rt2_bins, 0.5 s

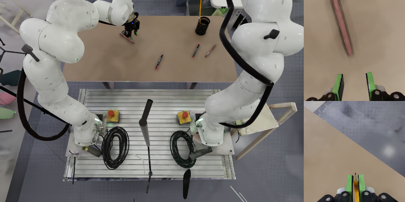R 716 -323 281, 44 55 -71, 68 -72 -14, 6. L 569 109 85, 8 -10 -99, 68 -72 13, 35. Camera -254 -18 960, 36 0 -93, 0 -100 0

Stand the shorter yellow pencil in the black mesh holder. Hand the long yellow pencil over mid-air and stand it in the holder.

0 141 106 119 125 106 130 255 138 142 117 139 139 147 148
